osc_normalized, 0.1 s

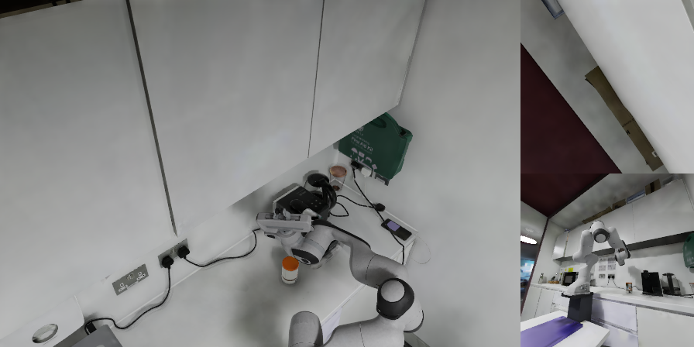R 341 -189 587, 4 32 95, 81 54 -22, 10. Camera -359 496 1584, 58 -49 -64, -65 -76 0

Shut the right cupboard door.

[-0.005, 0.002, -0.005, 0.000, 0.000, 0.000, -0.30]
